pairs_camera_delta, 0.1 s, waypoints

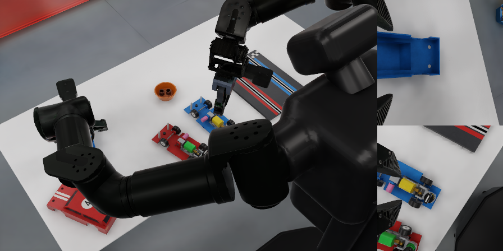R 103 -50 1407, -2 60 80, -35 74 -57, 40. L -325 30 1388, -15 16 98, 95 -25 18, 96. Camera 1170, -1 -62 -78

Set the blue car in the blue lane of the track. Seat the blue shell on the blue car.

R: position x=-2 y=+4 z=+13 rotation rx=+0.0 ry=+7.3 rz=+9.0 grip=+1 | L: position x=-15 y=-3 z=+3 rotation rx=-0.8 ry=-0.4 rz=-0.7
